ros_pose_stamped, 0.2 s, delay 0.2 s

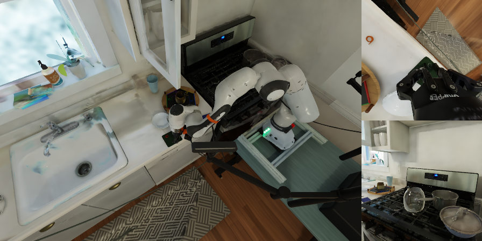R 618 -295 15, 0 0 -100, 74 67 0, 30. Camera 867 132 1056, -28 -44 -85, -84 54 0
pose: {position: {x: 0.6183, y: -0.2950, z: 0.0152}, orientation: {x: 0.408, y: 0.913, z: 0.001, w: 0.000}}
gripper: {position: 0.0302}

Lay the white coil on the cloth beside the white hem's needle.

pose: {position: {x: 0.6175, y: -0.2945, z: 0.0133}, orientation: {x: 0.408, y: 0.913, z: 0.001, w: -0.001}}
gripper: {position: 0.0004}
